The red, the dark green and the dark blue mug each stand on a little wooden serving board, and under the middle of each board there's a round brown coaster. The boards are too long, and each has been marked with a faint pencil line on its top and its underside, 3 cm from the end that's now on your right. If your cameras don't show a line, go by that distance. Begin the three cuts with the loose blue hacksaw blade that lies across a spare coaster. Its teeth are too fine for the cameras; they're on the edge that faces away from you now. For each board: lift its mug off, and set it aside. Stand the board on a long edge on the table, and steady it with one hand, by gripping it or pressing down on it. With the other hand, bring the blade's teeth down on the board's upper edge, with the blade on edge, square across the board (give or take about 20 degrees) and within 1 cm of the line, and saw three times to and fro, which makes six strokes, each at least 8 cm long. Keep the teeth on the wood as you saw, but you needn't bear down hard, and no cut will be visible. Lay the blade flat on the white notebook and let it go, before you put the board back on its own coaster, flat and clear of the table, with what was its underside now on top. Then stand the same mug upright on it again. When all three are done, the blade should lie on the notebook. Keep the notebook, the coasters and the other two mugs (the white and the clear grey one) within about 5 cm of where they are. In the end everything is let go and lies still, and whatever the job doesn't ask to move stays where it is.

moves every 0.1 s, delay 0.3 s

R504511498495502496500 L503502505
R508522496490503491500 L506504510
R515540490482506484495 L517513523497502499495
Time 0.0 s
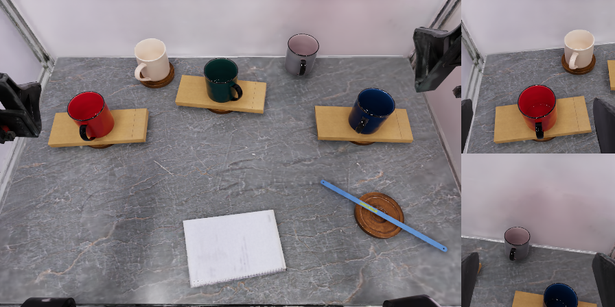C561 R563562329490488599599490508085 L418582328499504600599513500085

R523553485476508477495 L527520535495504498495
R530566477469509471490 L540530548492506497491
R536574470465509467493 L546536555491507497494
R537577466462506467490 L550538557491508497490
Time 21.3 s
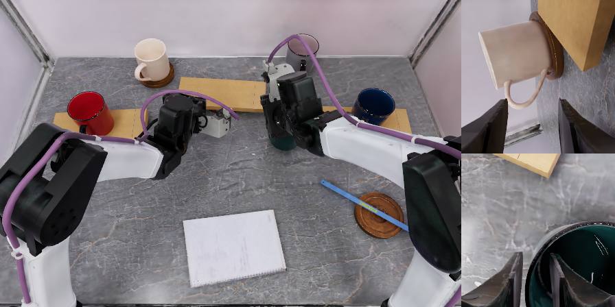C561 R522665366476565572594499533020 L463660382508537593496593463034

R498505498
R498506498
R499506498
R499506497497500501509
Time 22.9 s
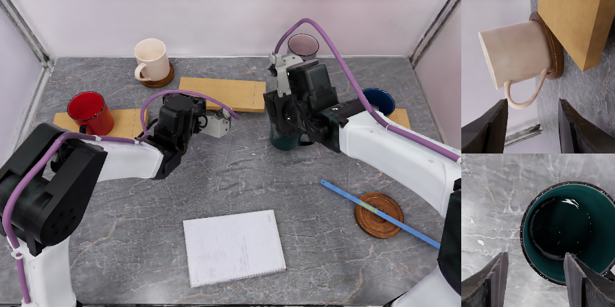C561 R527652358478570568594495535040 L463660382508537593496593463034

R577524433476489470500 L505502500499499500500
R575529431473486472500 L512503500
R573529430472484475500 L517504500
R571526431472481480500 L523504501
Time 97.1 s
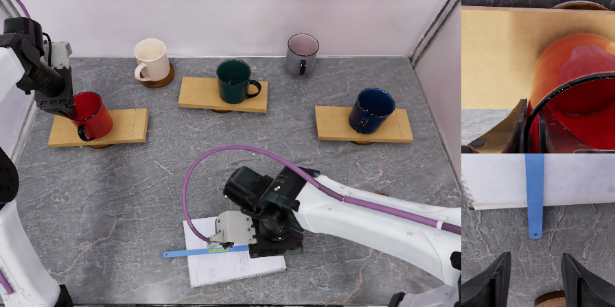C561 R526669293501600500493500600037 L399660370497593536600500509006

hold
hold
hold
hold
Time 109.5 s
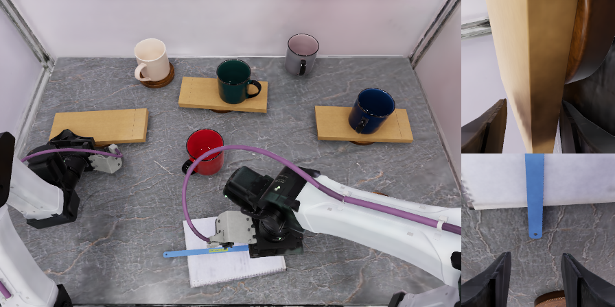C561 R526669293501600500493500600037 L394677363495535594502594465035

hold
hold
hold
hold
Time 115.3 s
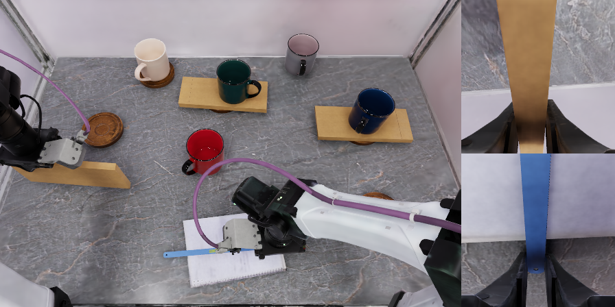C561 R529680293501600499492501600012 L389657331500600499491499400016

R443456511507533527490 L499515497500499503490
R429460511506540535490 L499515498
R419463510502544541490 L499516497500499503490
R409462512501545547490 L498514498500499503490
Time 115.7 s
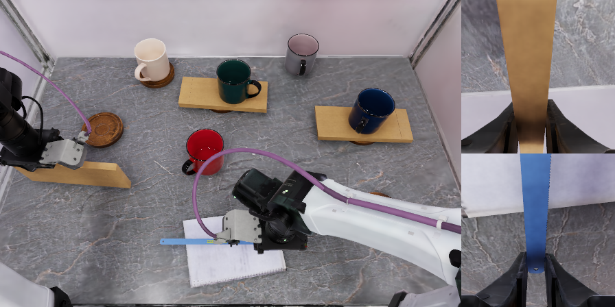C561 R527672293497600501504499600012 L389659332499600501491500400016

R403457513498543552490 L498513497499499503490
R401453514495541555490 L498512496499499504490
R404451512490537556490 L498511495499499503490
R407450509486533557490 L498511494498499503490
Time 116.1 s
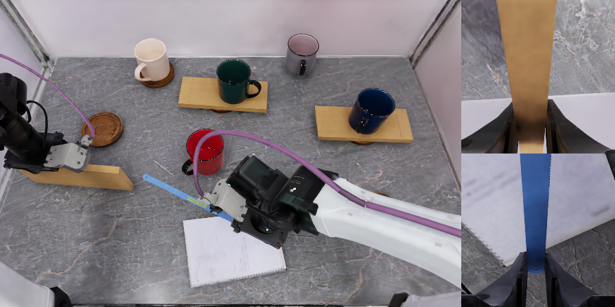C561 R511666295471595511543503590012 L390662332499600501490501400016

R409446508482528558490 L497508495498498503490
R409442507481523559490 L497507496499498503490
R411440506478518559490 L497507496499498503490
R414442504475513558490 L497507496499498503490
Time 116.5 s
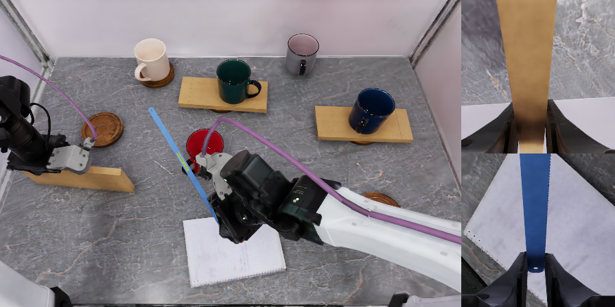C561 R489660297440577520566534567012 L390663332499600501490501401016

R419444501472508556490 L497507495498498503490
R423441500472504556490 L497506494498499502490
R428444499473499552490 L498506495
R431444499474496549490 L498506495
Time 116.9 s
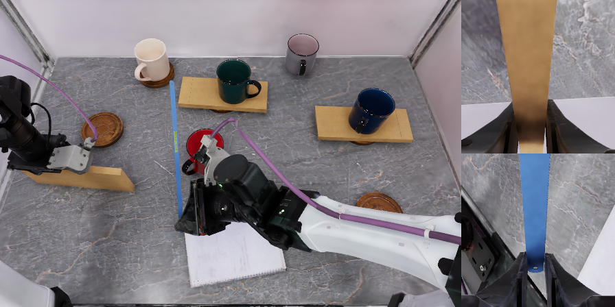C561 R468654299417551522555574538012 L390663332498600501490501401016

R435446506481494542490 L498506495
R441448510487494536490 L498506495
R452457516494494527490 L498506495
R462467519499494520490 L498506495
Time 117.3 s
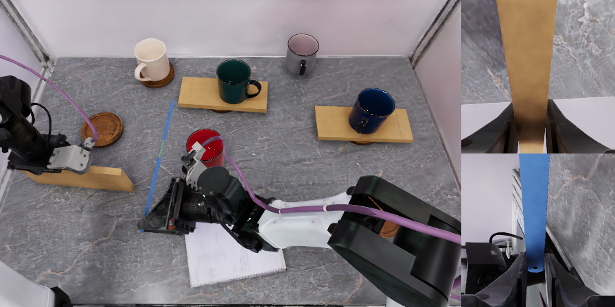C561 R449655300405528517529595506012 L390663332498600501490501401016

R468475523502495514490 L498506495
R473480527504496511490 L498506495
R477481528505497510490 L498506495
R480484527504498508490 L498506495
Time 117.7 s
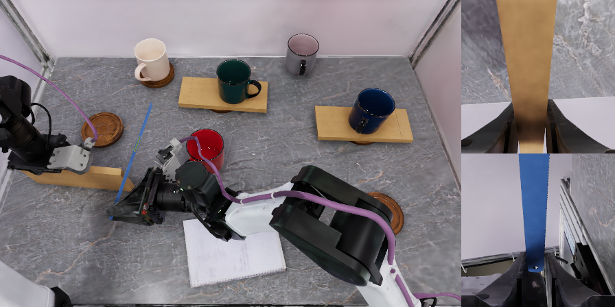C561 R435653305402513513512599494012 L390663332498600501490501401016

R484485518504498507490 L498506495
R487484511504497507490 L498506495
R491482504504497507490 L498506495
R493480501504497507490 L498506495
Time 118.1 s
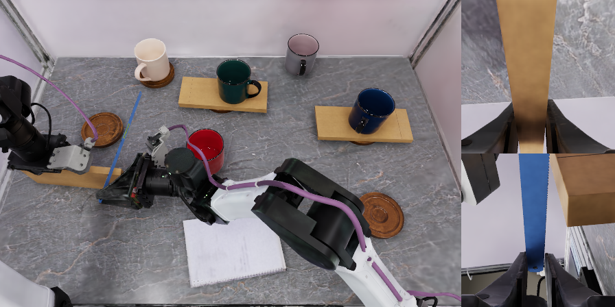C561 R429653314401509513508600496012 L390663332498600501490501401016

R494479500504497507490 L498506495
R494478500504498507490 L498506495
R494478500504498507490 L498506495
R495479500504498507490 L498506495
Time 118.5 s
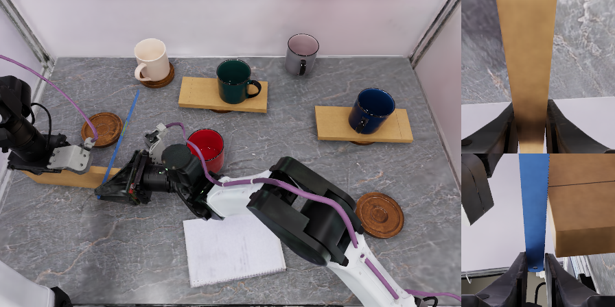C561 R427654316401508512508600496012 L390663332498600501490501401016

R495480499504498506490 L498506495
R497485499503498505490 L498506495
R499490499502499504490 L498506495
R500494499 L498506495
R500498499 L498506495
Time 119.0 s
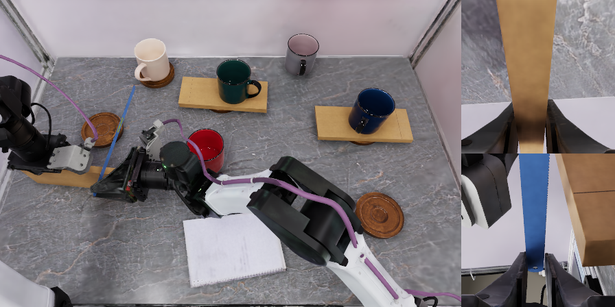C561 R426651316401505511505600497012 L390663332498600501490501401016

L498506495
R500502501 L498506495
R500503501 L498506495
R500503500 L498506495
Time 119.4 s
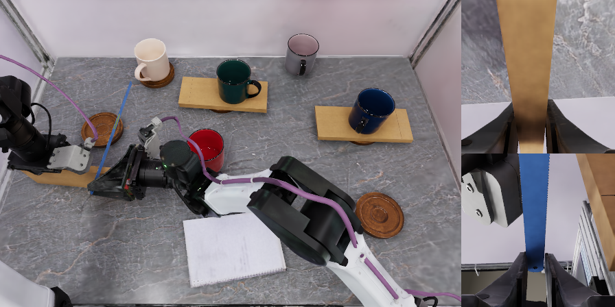C561 R426648316401501511501600499012 L390663332498600501490501401016

L498506495
L498506495
L498506495
R502502500 L498506495
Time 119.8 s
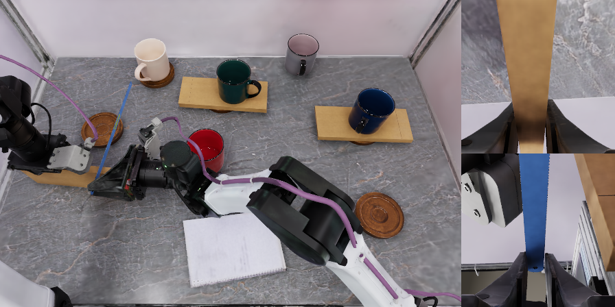C561 R426649316401501511501600499012 L390663332498600501490501401016

R503504499501502501490 L498506495
R504509497 L498506495
R505515495 L498506495
R505522496499502499490 L498506495
R504525497498502497490 L498506495
R503521498498502497490 L498506495
R502517498 L498506495
R502512498 L498506495
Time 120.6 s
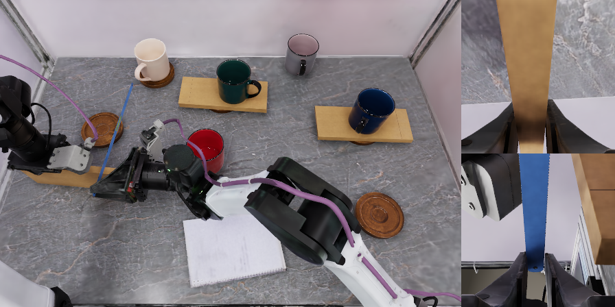C561 R426651316401500511500600500012 L390663332498600501490501401016

R502510498 L498506495
R502509498 L498506495
R502508498 L498506495
R502508498 L498506495
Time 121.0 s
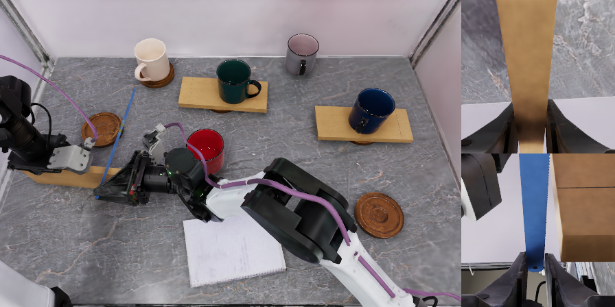C561 R427654316401501511501600499012 L390663332498600501490501401016

R502508498 L498506495
R501505498 L498506495
R500505498 L498506495
R499505498 L498506495
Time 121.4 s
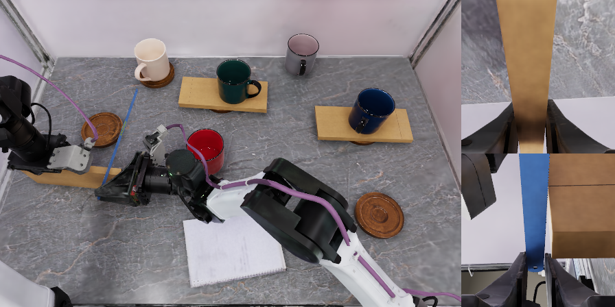C561 R427655316401501512501600499012 L390663332498600501490501401016

R499505498 L498506495
R499504498 L498506495
R500505498 L498506495
R500504498 L498506495
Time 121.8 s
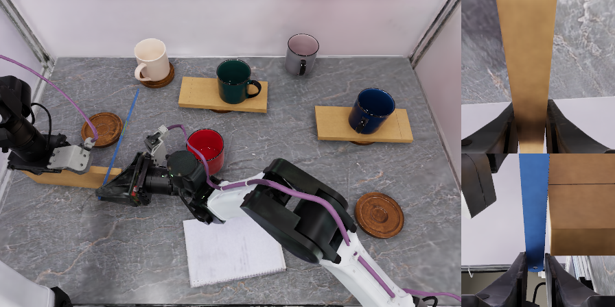C561 R427655316401501513500600499012 L390663332498600501490501401016

R500504498 L498506495
R500504498 L498506495
R500504498 L498506495
R500504498 L498506495
R500504498 L498506495
R500504498 L498506495
R500504498 L498506495
R500504498 L498506495
R500504499 L498506495
R500504499 L498506495
R500504499 L498506495
R500503499 L498506495
R498498497 L498506495
R496493494499501499490 L498506495
R493492480500502500490 L498506495
R491491466 L498506495
R490492453 L498506495
R490492448 L498506495
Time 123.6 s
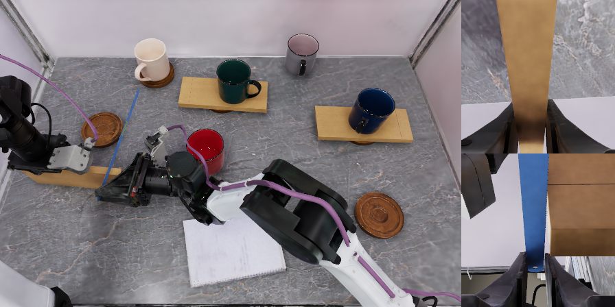C561 R427655315401501514501600500012 L390663332498600501490501401016

R491492451 L498506495
R493490456 L498506495
R496489469499501502490 L498506495
R498486479498500503490 L498506495
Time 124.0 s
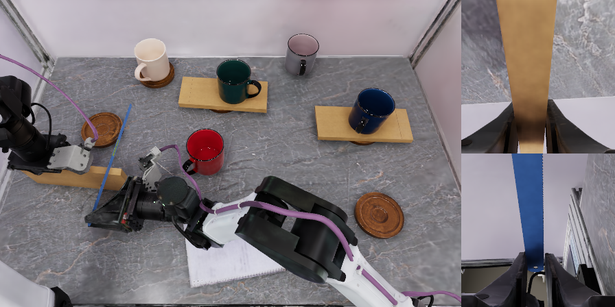C561 R424656300401503513503600500012 L390663332498600501490501401016

R502484498497500503490 L498506495
R505484510497500503490 L498506495
R507484526496499503490 L498506495
R509484540496499502490 L498506495
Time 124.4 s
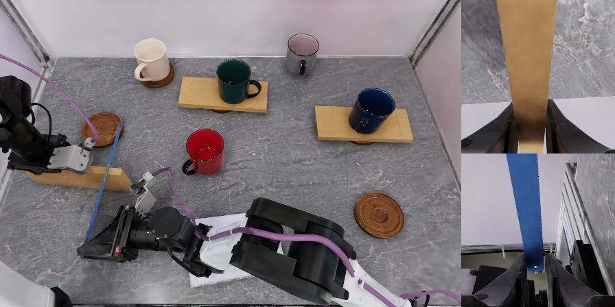C561 R423658287401505511505600502012 L390663332498600501490501401016

R510484554496499502490 L498506495
R509484566496502502490 L498506495
R509485570496503503490 L498506495
R508489567497503503490 L498506495
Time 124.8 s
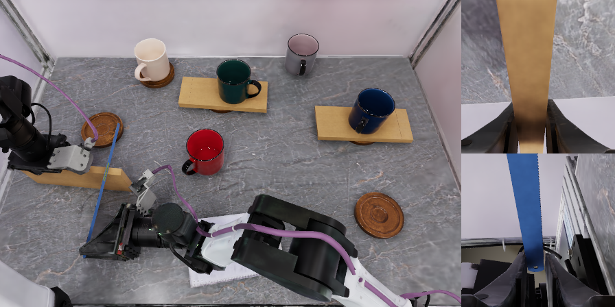C561 R424658289400505507505600502012 L390663332498600501490501401016

R505490552498503503490 L498506495
R503490540498503503490 L498506495
R499490524499504503490 L498506495
R496489513500504504490 L498506495
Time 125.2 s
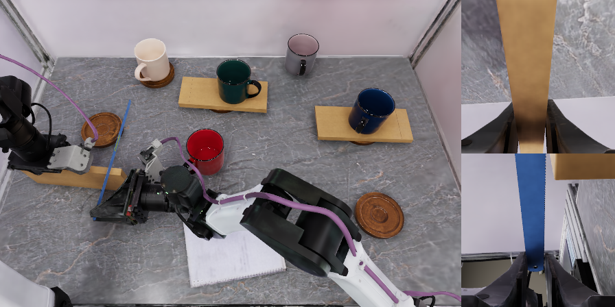C561 R427656307401504509504600501012 L390663332498600501490501401016

R494489497500505505490 L498506495
R493489485500506505490 L498506495
R491490470500505505490 L498506495
R491491457499503504490 L498506495
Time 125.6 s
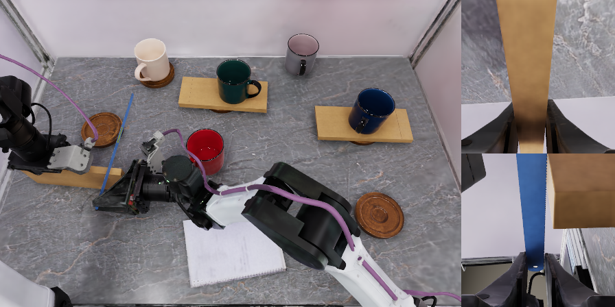C561 R427655310401505510505600500012 L390663332498600501490501401016

R491490452498501503490 L498506495
R492489453498501502490 L498506495
R495487466498500502490 L498506495
R498485479497500503490 L498506495
